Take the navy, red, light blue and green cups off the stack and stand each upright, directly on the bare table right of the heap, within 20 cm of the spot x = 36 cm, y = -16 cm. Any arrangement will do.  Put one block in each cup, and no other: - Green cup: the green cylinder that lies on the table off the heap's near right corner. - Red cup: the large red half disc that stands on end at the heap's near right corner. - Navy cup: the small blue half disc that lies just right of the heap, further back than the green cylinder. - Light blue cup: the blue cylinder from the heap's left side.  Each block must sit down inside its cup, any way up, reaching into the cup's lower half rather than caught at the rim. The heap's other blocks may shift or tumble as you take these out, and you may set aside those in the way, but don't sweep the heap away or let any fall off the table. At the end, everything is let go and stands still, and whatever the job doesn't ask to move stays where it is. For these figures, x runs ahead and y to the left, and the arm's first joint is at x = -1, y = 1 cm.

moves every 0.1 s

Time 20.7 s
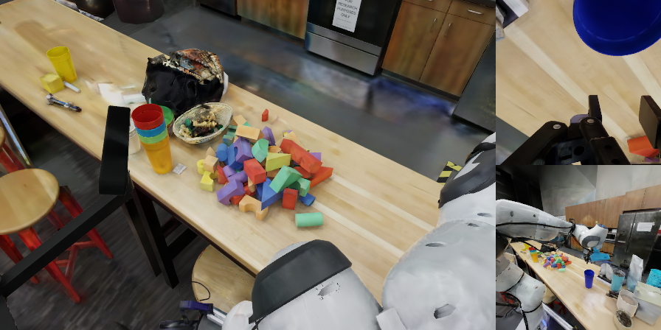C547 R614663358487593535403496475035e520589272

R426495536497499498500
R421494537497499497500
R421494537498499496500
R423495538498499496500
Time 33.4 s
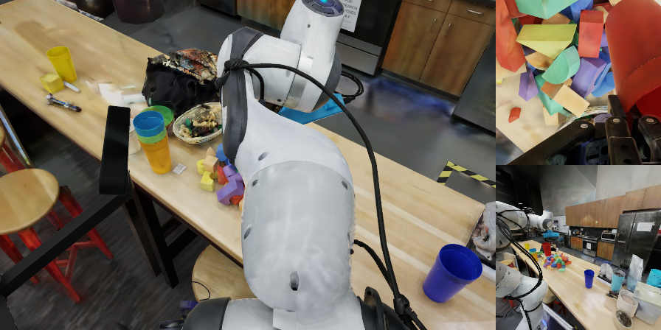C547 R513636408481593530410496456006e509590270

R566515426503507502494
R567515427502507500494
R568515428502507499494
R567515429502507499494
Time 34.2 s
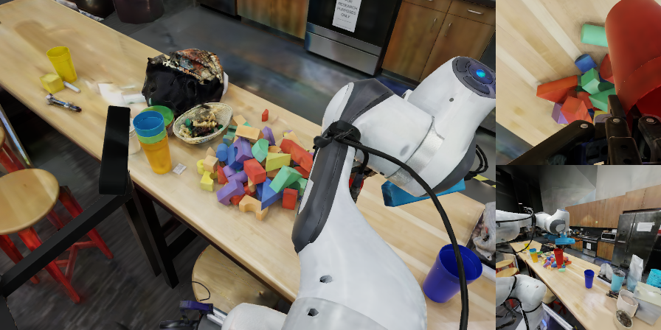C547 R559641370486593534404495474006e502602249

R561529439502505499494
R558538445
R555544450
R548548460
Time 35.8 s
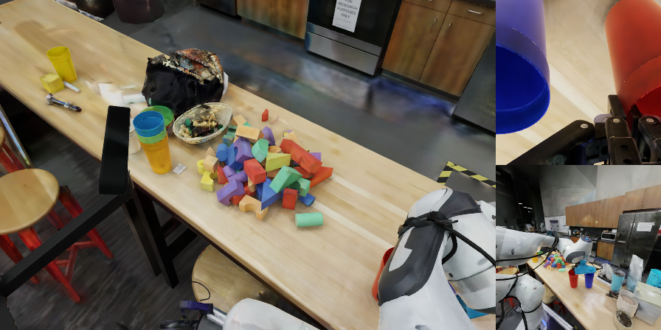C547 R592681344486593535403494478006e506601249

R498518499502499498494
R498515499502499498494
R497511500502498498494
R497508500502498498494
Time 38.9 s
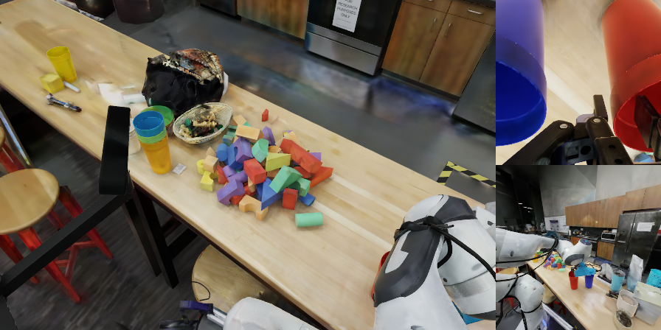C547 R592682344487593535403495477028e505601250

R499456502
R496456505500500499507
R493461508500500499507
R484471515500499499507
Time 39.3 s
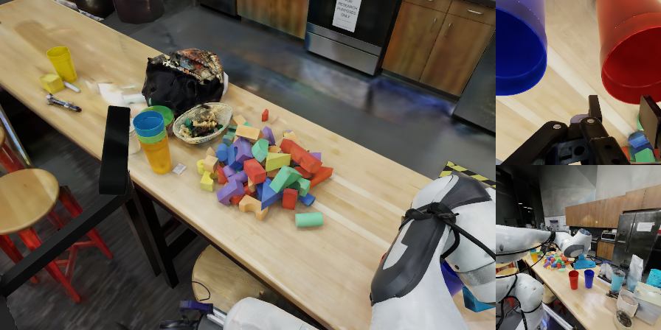C547 R590669344487592536403496477035e503602248

R477480521
R463487533498498499500
R452491541497498498500
R440495551497497498500
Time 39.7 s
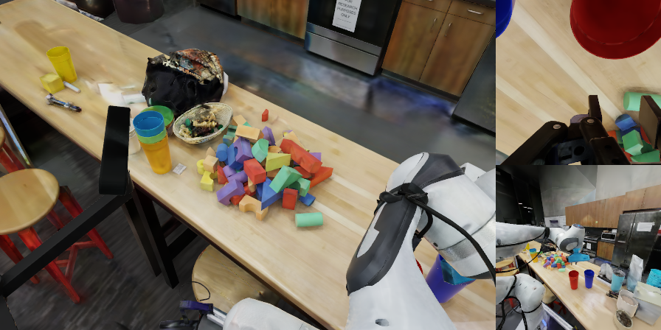C547 R580663354487593534403496476035e501603247

R432497555497497498500
R429498557497498497500
R430498558498498497500
R432498559498498497500
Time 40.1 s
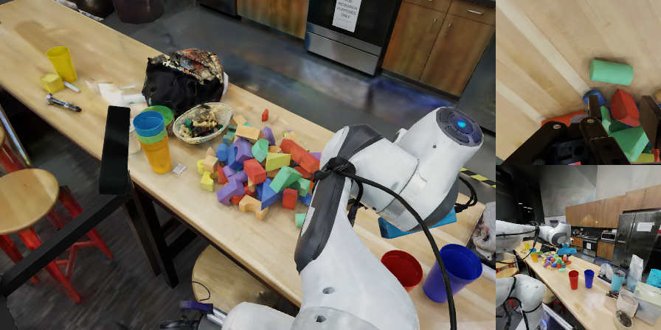C547 R557660370488595530404496473035e502603247

R433498559498498497500
R434499560498498497500
R436499563497498498500
R437499567496497498500
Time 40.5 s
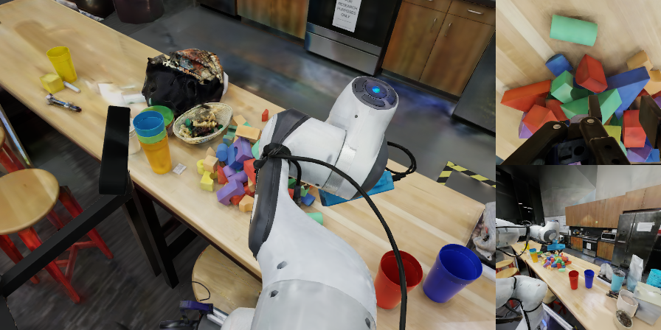C547 R534657384491595529404499472035e504601250

R438498570496497499500
R437498572495497499500
R435499573495497500500
R433499573495497500500
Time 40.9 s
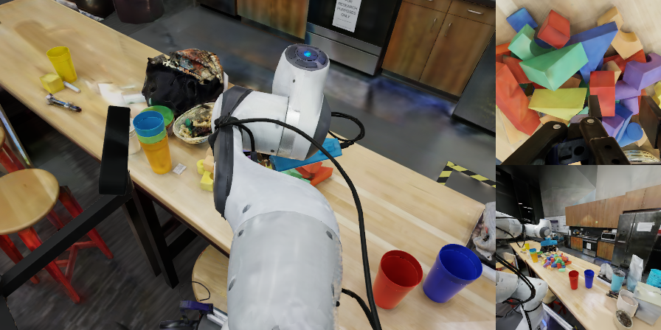C547 R513654401492596526405501469035e507593263

R431500573495497500500
R429501572496496500500
R428502572497496501500
R427504570500494502500
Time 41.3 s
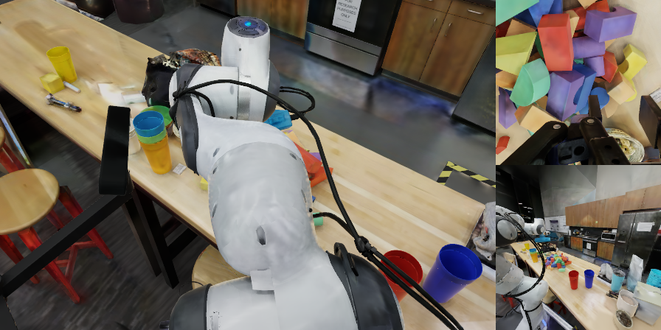C547 R489652417491597524406499466035e507588281

R428505569502493502500
R428506567503491502500
R427507566504491502500
R427508564504491503500
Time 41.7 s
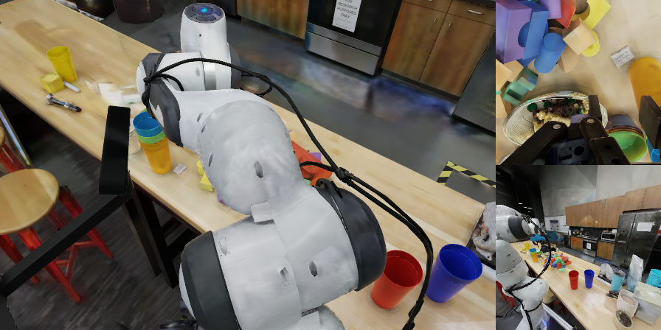C547 R465651431486595527409498459035e508586298

R428509562504492503500
R434510558503493503500
R440511554503493503500
R449511549503494503500
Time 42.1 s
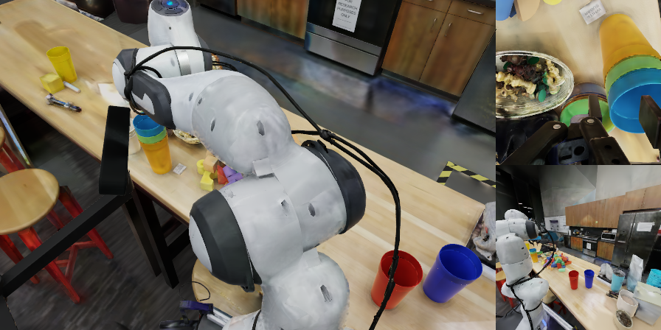C547 R445650443481594529412496452035e508588314

R457511544503495502500
R467511537502496501500
R474510531502497501500
R484510524
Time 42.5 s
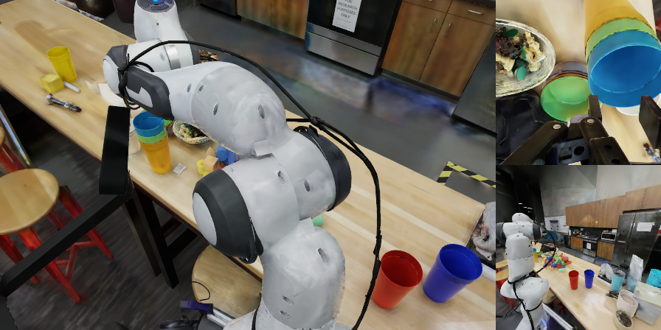C547 R435650449477593529414495449035e508591324

R491511519
R496511516
R498512514
R498512513
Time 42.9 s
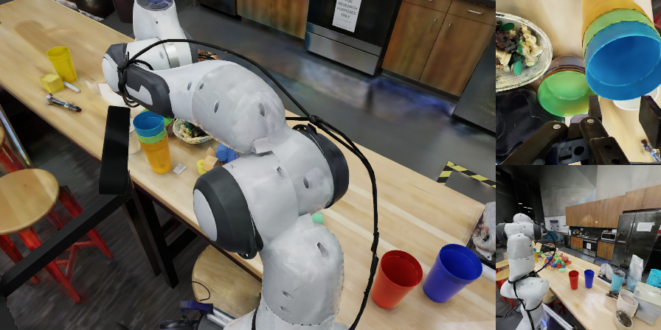C547 R434650451477593530414495449035e508592326

R498513513
R497512512
R496508510
R497504506
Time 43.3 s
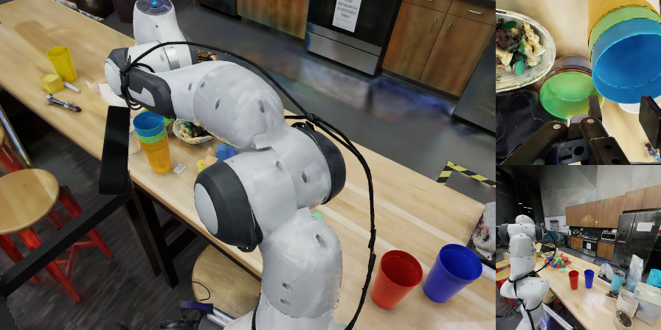C547 R434654453478593530414496448035e507593329

R499500502
R500497499
R501496497
R502498497
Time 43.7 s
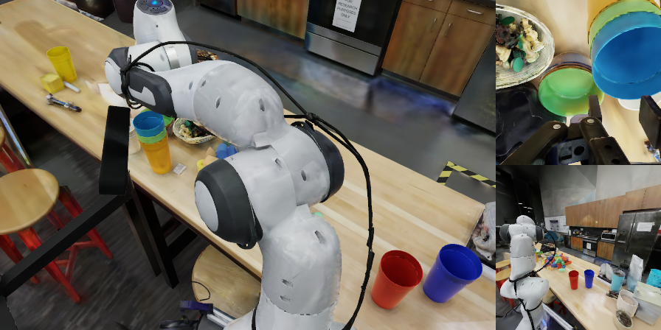C547 R433653454477592530415495448035e507594330

R502499497
R503500497
R503500497
R503500496
R503500497
R503500497
R503501497
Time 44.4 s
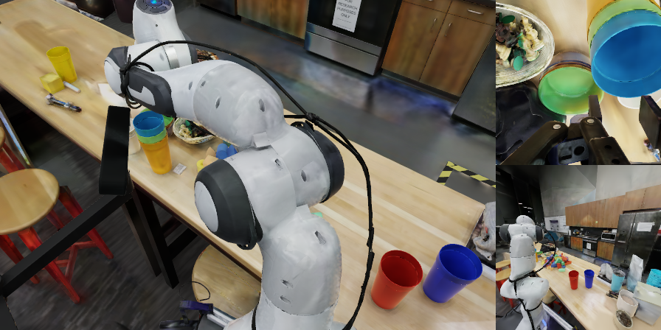C547 R433653454477592531415496448035e507594330

R503502497
R503502497
R503501498
R502500499
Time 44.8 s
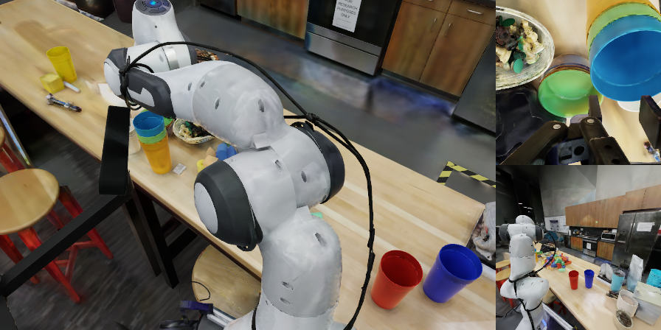C547 R433653453477593530415496448035e507593329

R502500500
hold
hold
hold
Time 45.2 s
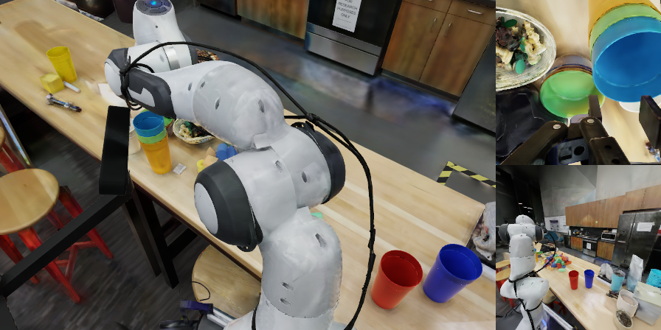C547 R434653453478593530414496449035e507593329

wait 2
R501507504
R502514507
R503524511
R502530515
R499534516
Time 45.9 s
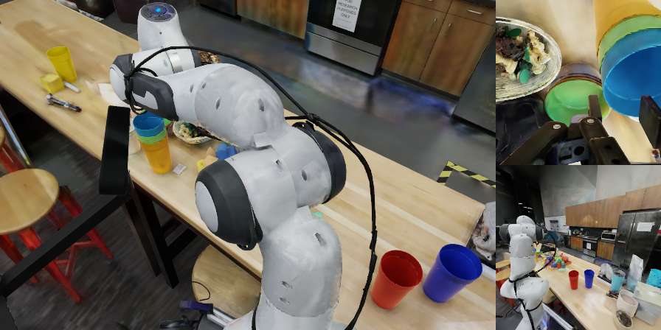C547 R436659454479593530414496450035e508594330

R497534515
R495530512
R495525510
R495519509
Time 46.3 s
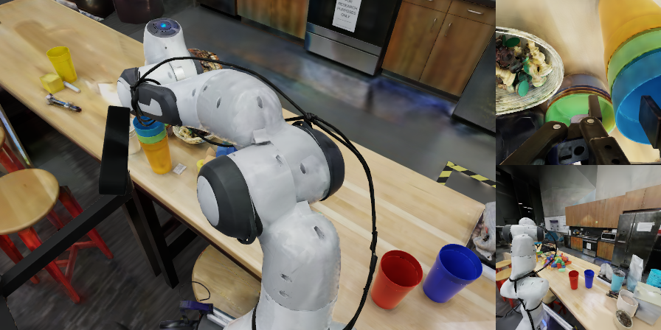C547 R436667456478593529414496450035e508595332

R495515508
R495510508
R495507508
R495505508
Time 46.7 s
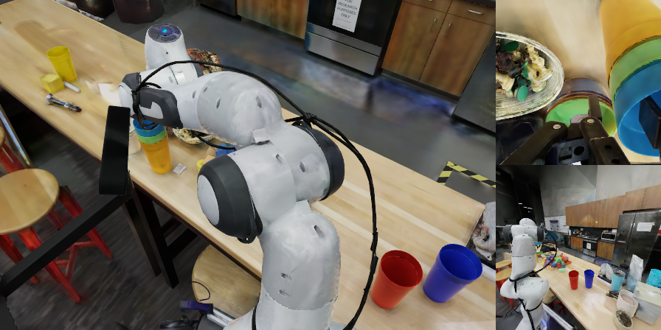C547 R436670456478593529414496449035e508595333

R495504508
R495504507
R495503505
R496501503500499500465
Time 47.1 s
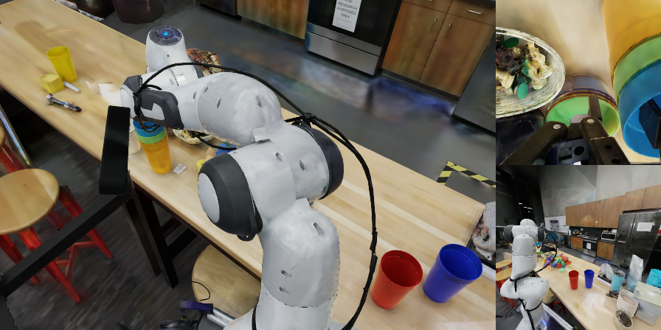C547 R436671457478593530414496449034e508596334

R496499502500499500465
R496497502500499500467
R497497501500499500485
R499498501500499500495
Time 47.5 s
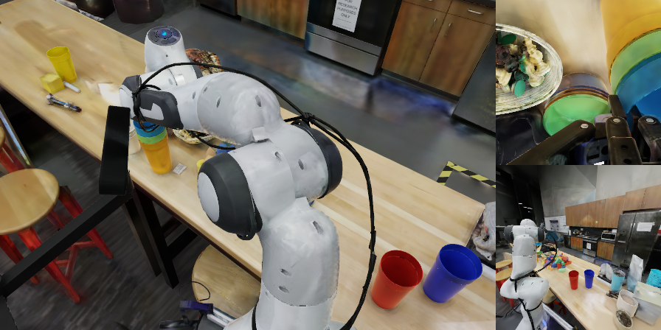C547 R435671458478593531414496448006e508596334

R500499500500500500495
R501499500500500500495
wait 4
R501494499
R501489499
R501480499
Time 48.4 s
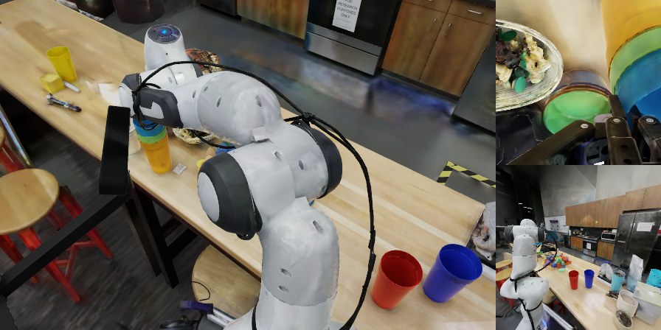C547 R435669458477592531414496448006e508596334

R501472498
R500459497
R500449495
R499440494
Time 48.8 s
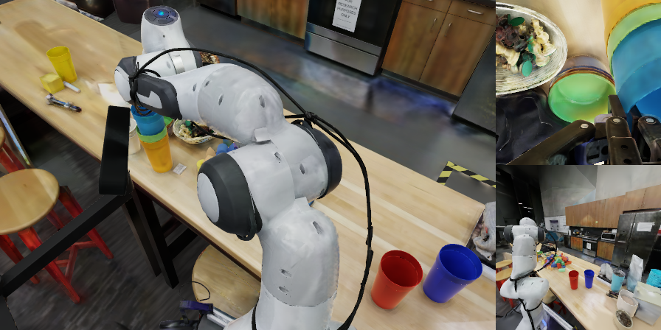C547 R435658460478592531414497449006e508596334

R499436493
R498442492
R497450493
R496463494
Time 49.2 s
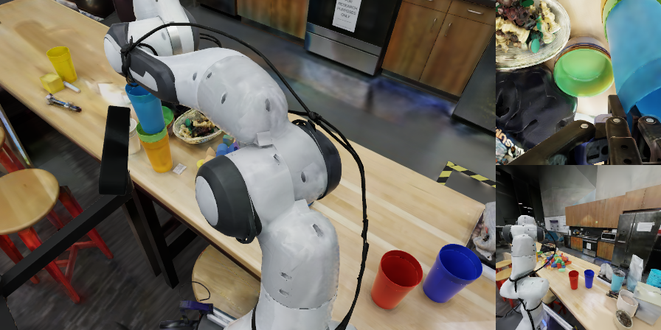C547 R436641459479592532414498449006e507595333

R496473494
R495485495
R495493496
R494498497
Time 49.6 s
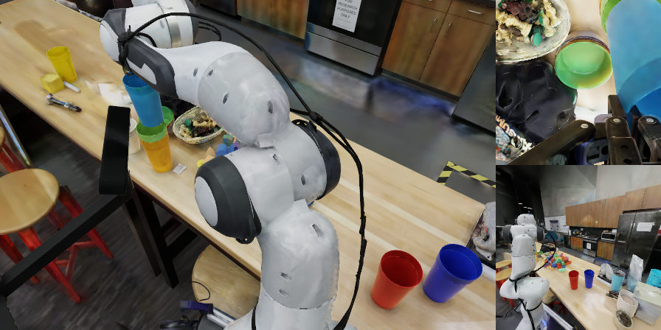C547 R436635458479592532414498449006e507595333

R494500497
R494501497
R495500498
R496500498
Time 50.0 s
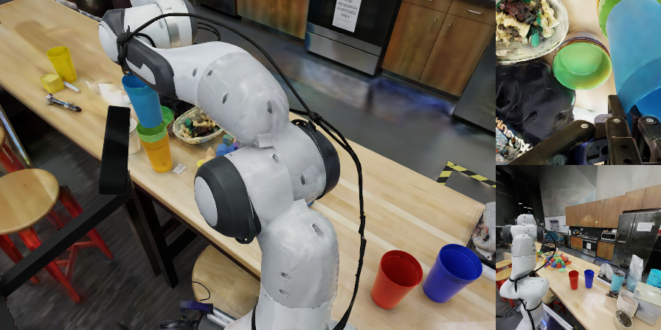C547 R436636458479593531414498448006e507595333

R497499499
R498499499
hold
hold
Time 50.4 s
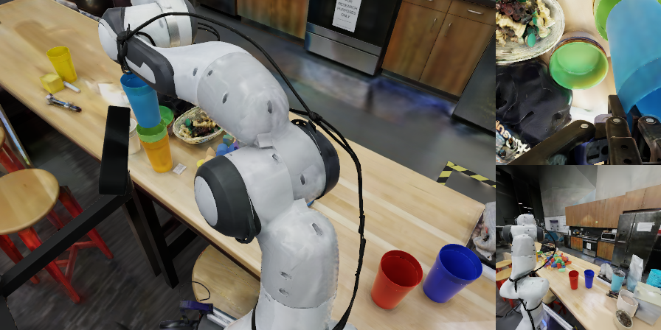C547 R435635458478592531414496448006e507595333

hold
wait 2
R508501495
R516501491
R532502481
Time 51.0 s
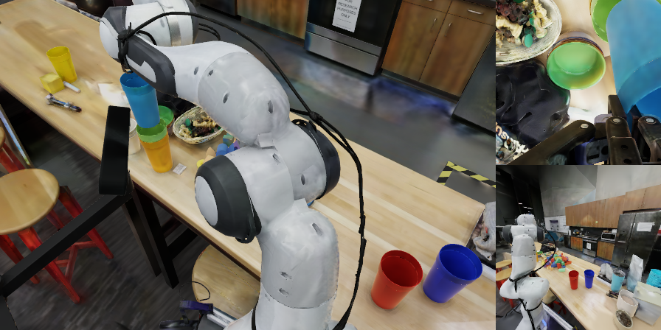C547 R435635457476592529415494448006e507595332

R548503471
R567503458501500497495
R580503449502501496495
R589505442503502496495
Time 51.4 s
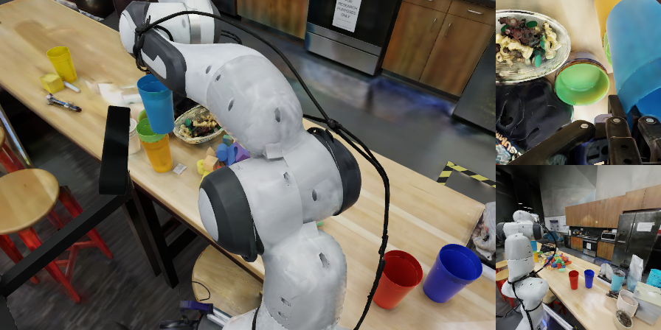C547 R450635450474593526416491446006e510590320

R594507439504503496495
R595509438504504496495
R595510438504504496495
R594511440503504497495
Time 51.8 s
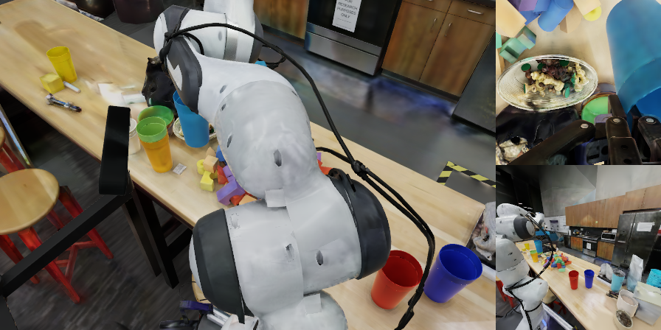C547 R476635436476593528416494447006e510586299

R593512441503504498495
R592512443502506499495
R591512444502508499495
R590512446502509499495
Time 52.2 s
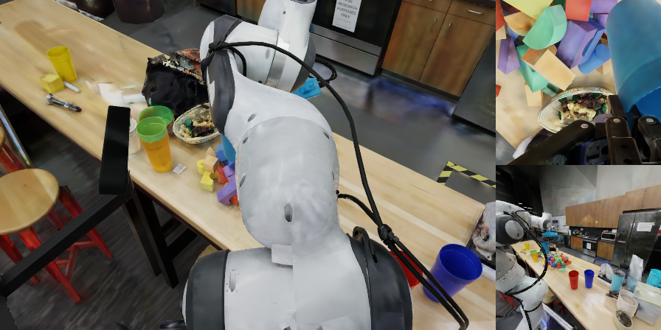C547 R503637423478593530413495451006e510587284

R589512447502510500495
R589512448501510500495
R589512449501509499495
R588512449501509499495
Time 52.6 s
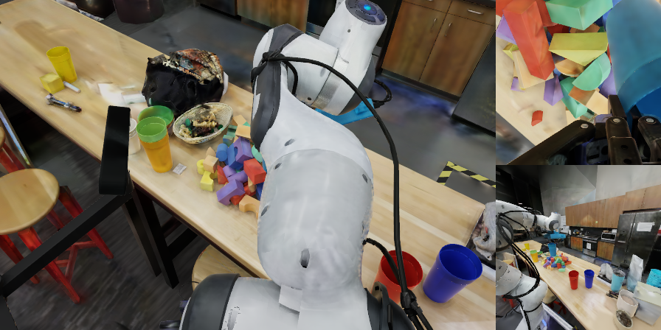C547 R529638412479592532409494459006e510589275

R589512450500509498495
R588512449500509497495
R588512449500509497495
R586514449500509497495
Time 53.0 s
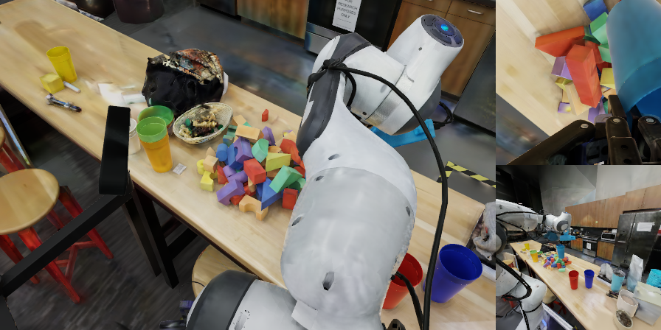C547 R556640401482592535406494467006e510589272

R585516449499509497495
R582523449499508498495
R580530450498507498495
R576541452498504498495
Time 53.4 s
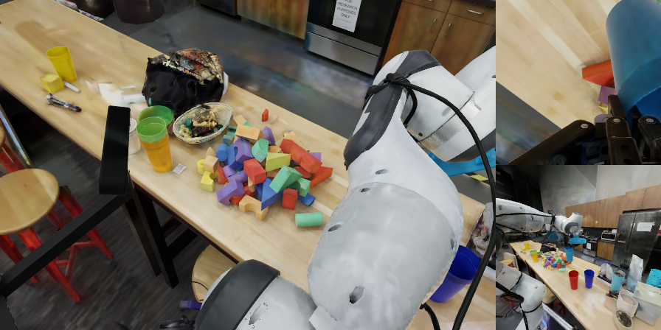C547 R578642389485592537403495475006e511589272

R572548455498502498495
R563553460498501498495
R555554464498501497495
R541553471498500497495
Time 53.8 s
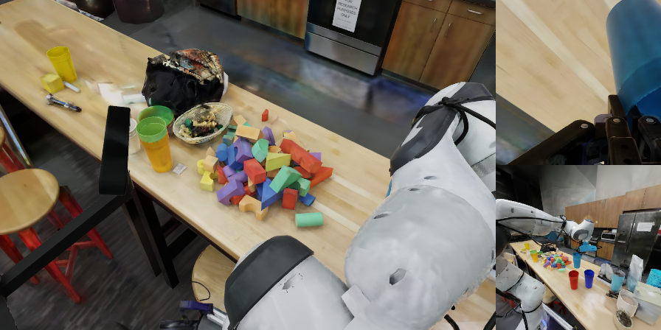C547 R600656377486592537403494476006e517588276

R530552477498500497495
R519551483498500498495
R511551487
R505548490
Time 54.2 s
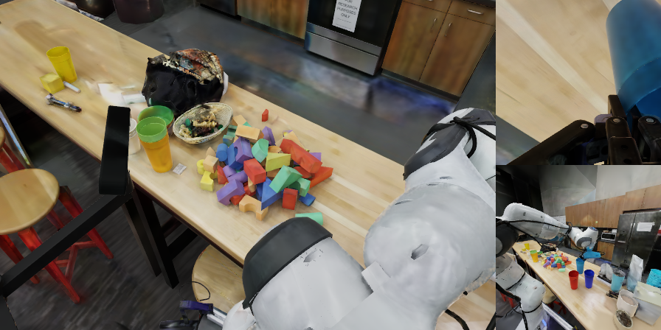C547 R607670374487593535403495476006e520587280

R501544493
R499534495
R498527496
R498521496
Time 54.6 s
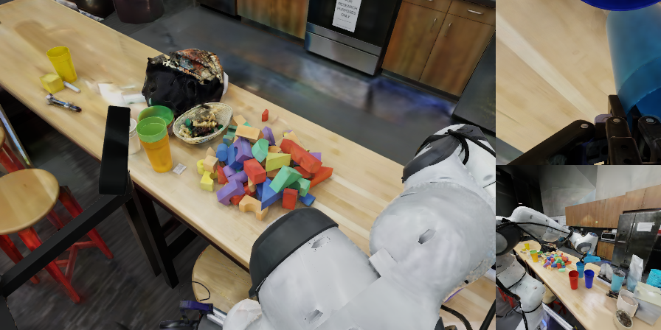C547 R607679373487593533403495476006e522587283

R497518497
R497518497
R497518497
R497515497
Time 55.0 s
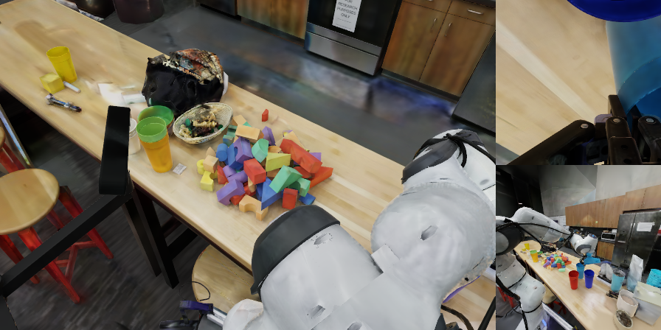C547 R607682373487593534403495476006e522587283

R497513497
R497510497
R497508497
R498508497
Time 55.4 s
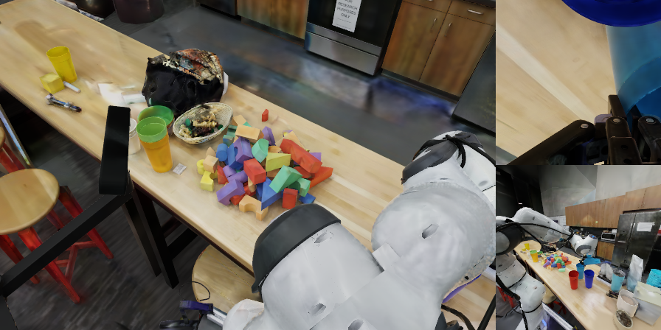C547 R607683373487593534403495476006e522587284

R498508497
R497507497502500499523
R497504498502500500523
R496500499501500500522
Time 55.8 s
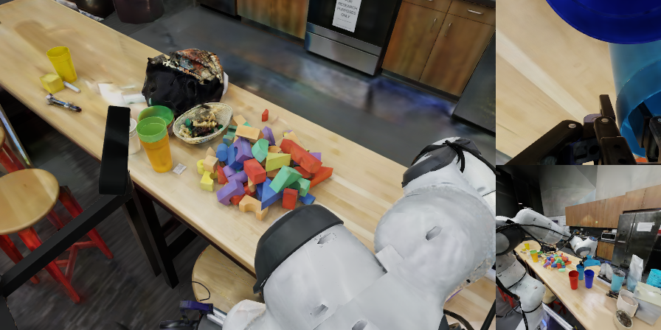C547 R608685372487593535403496476024e523587283

R497497500501500500509
R498496500
R498496500
R498497499
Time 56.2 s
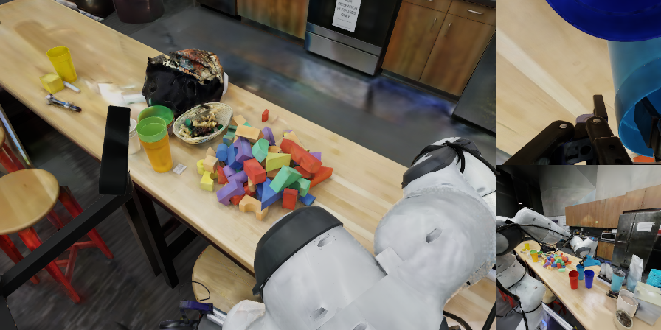C547 R607685372487593535403496476028e523587283

R498498499
hold
hold
hold
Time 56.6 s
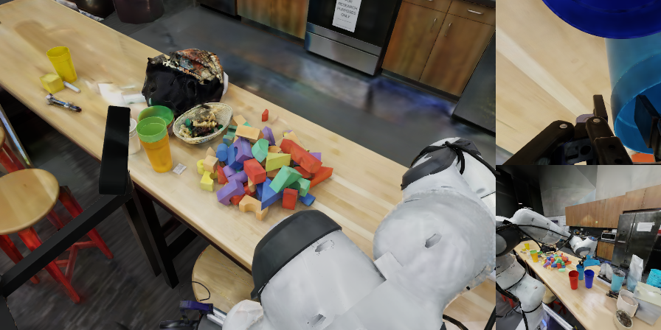C547 R607684372487592536403496476028e522587282

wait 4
R501491499
R501482499
R500466500
R500453499
R496452500498500500507
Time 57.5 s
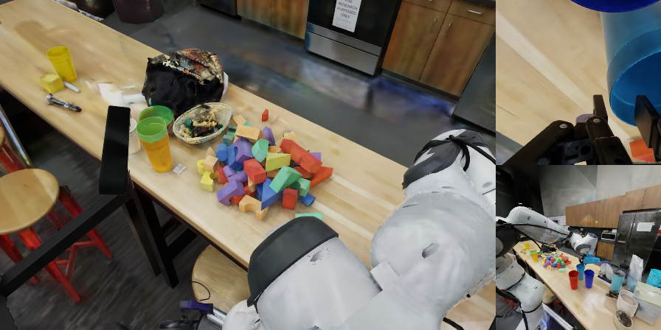C547 R606676373487592537403496476028e521587279

R493457501498500499507
R483468504497500499506
R475477508496499499500
R459485514495499498500
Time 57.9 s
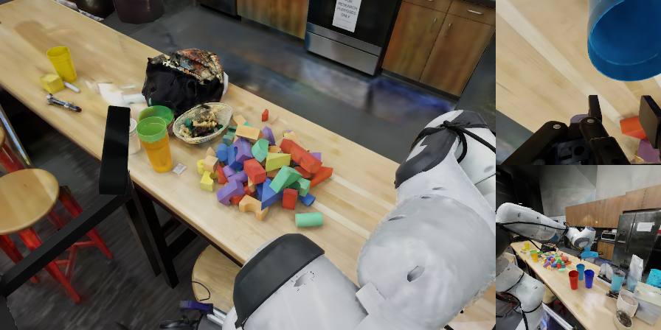C547 R601666376487592538403496476035e517588275

R447490520494499498500
R432494525494498497500
R422495528494498497500
R418495530495498497500
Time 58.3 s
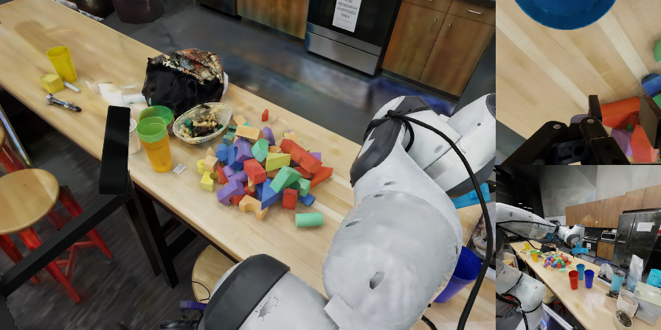C547 R580663386487593533404496474035e512589272

R418495530496498497500
R420495531496498496500
R421495533497499496500
R421495535497499497500
